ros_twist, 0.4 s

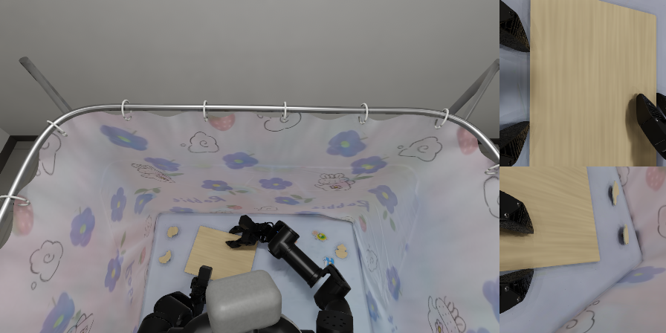R 419 88 15, 8 76 -65, 95 -25 -17, 48. L 224 158 -3, 46 -12 -88, -24 -97 0, 90. Camera 77 -24 1343, 49 1 -87, 1 -100 0

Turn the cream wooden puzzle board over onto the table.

right_twist: {linear: {x: -0.011, y: 0.001, z: 0.087}, angular: {x: 0.11, y: -0.01, z: 0.03}}
right_gripper: {position: 0.046}
left_twist: {linear: {x: -0.008, y: 0.001, z: -0.005}, angular: {x: 0.00, y: 0.00, z: 0.00}}
left_gripper: {position: 0.088}
